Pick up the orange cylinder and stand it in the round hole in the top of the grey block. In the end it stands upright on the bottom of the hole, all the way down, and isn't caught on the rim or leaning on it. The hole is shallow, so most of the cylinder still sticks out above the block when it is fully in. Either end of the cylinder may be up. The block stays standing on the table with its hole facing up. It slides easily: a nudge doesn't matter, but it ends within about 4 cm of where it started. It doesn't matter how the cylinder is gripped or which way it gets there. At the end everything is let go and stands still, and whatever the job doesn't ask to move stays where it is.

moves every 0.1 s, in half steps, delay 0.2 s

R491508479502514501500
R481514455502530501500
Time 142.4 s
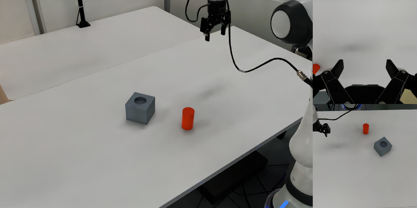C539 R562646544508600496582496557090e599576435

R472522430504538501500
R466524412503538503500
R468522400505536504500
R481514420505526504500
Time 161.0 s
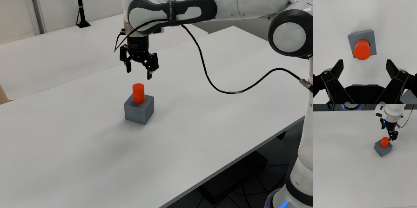C539 R483655483501600498584498446090e584575422

hold
hold
hold
hold
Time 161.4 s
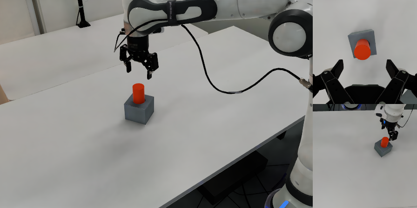C539 R483655483501600498584498447090e584575422

hold
hold
hold
hold
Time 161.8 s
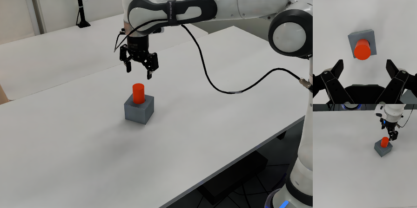C539 R483655483501600498584498446090e584575422

hold
hold
hold
hold
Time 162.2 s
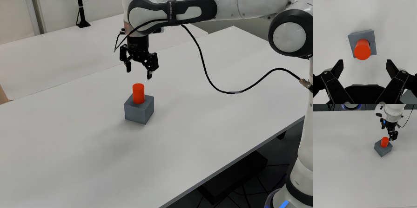C539 R483655483501600498584498446090e584575422

R502502499
R502502499
done
